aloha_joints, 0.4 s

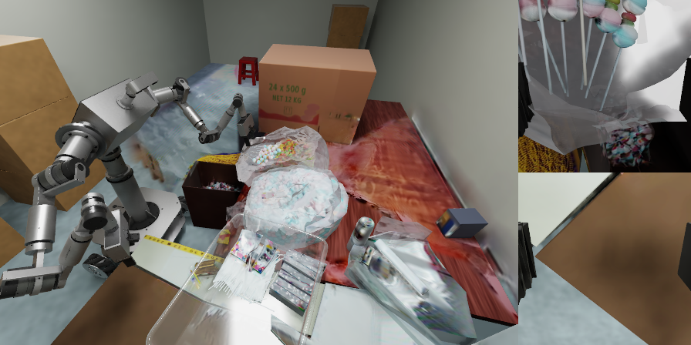R joints 158 -21 -64 -112 87 141 6, 259 -483 207, -5 5 -100, 62 -78 -7, 72. L joints -16 90 -109 -95 33 134 19, 457 422 163, 21 4 -98, -9 -99 -5, 72. Camera 814 -802 968, -18 74 -65, 97 24 1
[-0.278, 1.570, -1.896, -1.667, 0.581, 2.337, 0.333, 1.00, 2.764, -0.368, -1.119, -1.949, 1.515, 2.466, 0.113, 1.00]

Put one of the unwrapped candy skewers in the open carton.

[-0.270, 1.562, -1.905, -1.559, 0.511, 2.256, 0.502, 1.00, 2.764, -0.368, -1.119, -1.949, 1.515, 2.467, 0.113, 1.00]
